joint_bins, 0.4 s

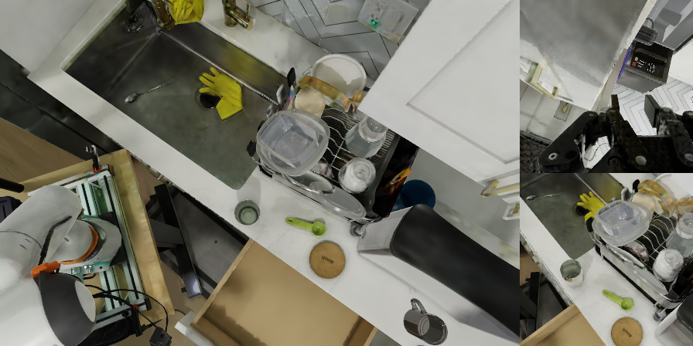R joints -53 29 -31 -146 120 85 -96, 258 -458 217, 94 -35 -8, 20 33 92, 36. Camera 473 -203 1171, 8 22 -97, 94 -34 0

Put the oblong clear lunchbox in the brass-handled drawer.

157 52 132 116 88 226 146 106
